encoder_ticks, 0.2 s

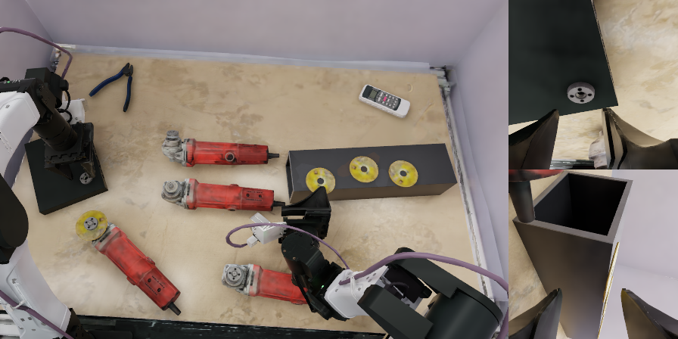R joints 52 100 18 58 46 -75, 312 -171 73, 95 1 -31, 31 5 95, 57. L joints 11 121 97 -64 1 0, 367 370 63, -1 0 -100, 18 -98 0, 46. Camera 42 -24 822, 41 -1 -91, 3 -100 2
2639,3189,2256,2705,2568,1193,57,2171,3429,3149,1316,2058,2046,46

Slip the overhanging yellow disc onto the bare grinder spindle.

2636,3185,2258,2739,2579,1190,56,2171,3430,3149,1316,2058,2046,45
